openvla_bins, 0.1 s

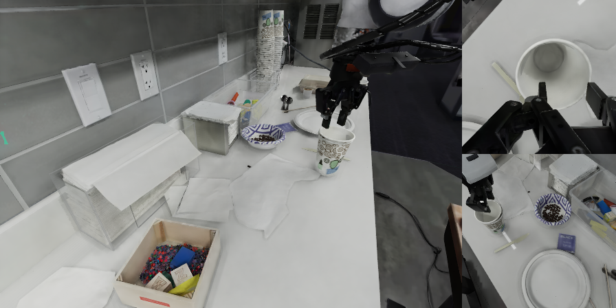R 266 -81 599, 0 85 53, -93 19 -31, 48. Camera 413, -1 -84 -54

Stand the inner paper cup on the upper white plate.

128 128 128 128 128 128 136
